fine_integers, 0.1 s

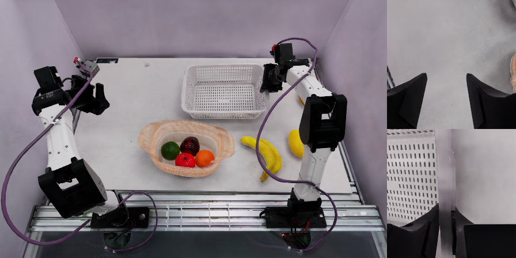R 496 -245 107, 54 13 -83, -7 -98 -20, 13. L 340 369 240, 74 -34 -59, -41 -91 0, 59. Camera -204 30 933, 52 2 -85, 0 -100 -2
49621,-24495,10698,-28444,1771,-8258,1330,34038,36904,23986,25783,-5559,13115,5883

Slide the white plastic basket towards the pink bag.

51036,-20723,11021,-28256,1588,-8170,0,34031,36918,23999,25785,-5563,13119,5888
